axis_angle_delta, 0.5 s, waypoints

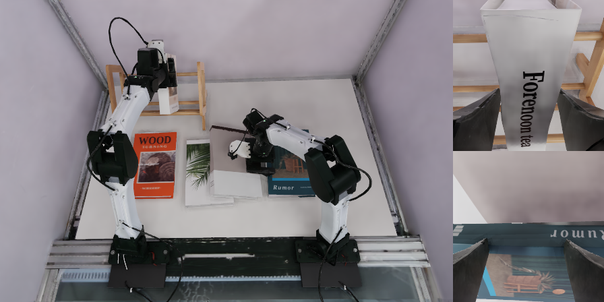R 308 -125 49, 0 15 -99, 100 3 0, 81. L 594 244 202, 83 -1 -55, -1 -100 0, 60. Camera -139 -19 965, 48 3 -88, 0 -100 -4

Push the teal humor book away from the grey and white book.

right position: 0.4 -8.6 -1.7; rotation: -0.11 0.32 -0.94 2.8
left position: -8.2 -0.7 2.5; rotation: -0.82 0.51 -0.26 6.8; gripper: 6.0
